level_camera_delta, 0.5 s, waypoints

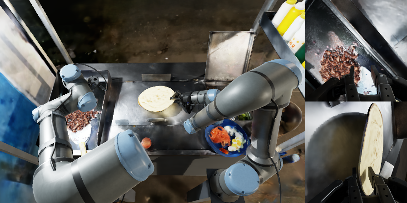R 113 899 607, -65 66 38, -57 -75 33, 25. L -368 781 504, -9 99 15, 73 16 -67, 33. Camera 1181, -2 83 55, 100 2 0

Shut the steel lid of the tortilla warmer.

R510529494499501497499 L468502495495492496499
